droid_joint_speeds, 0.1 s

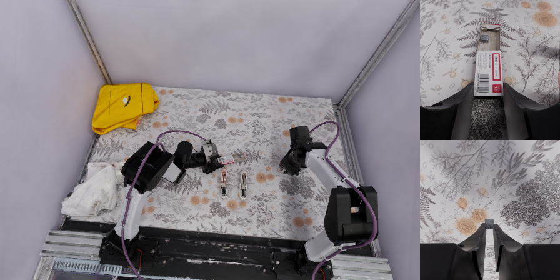R joints 7 97 65 -41 7 44, 336 -256 72, 32 -8 -94, -58 -80 -12, 12. L joints -26 128 49 63 43 10, 378 3 18, 33 -92 -22, -94 -34 -1, 37. Camera -106 25 987, 52 3 -86, 8 -100 2

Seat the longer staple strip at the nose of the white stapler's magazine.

[0.47, -0.48, -0.60, 0.43, 0.35, 0.03, 0.90, 0.00, 0.00, 0.00, 0.00, 0.00, 0.00, 0.62]
